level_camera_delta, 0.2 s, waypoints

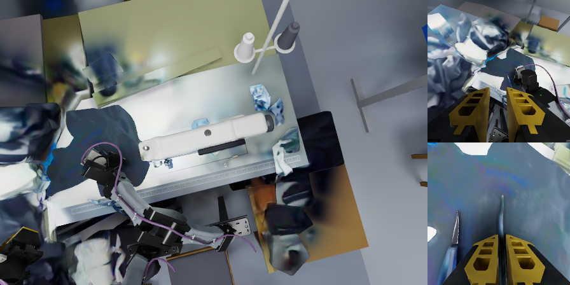R -447 926 7, -45 78 43, 58 -11 81, 7. L -484 552 -188, -45 70 55, 78 0 63, 22. Camera 952, 0 100 8, 100 0 0

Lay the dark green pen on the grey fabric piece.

R490494511505504507493 L500500500500500500501
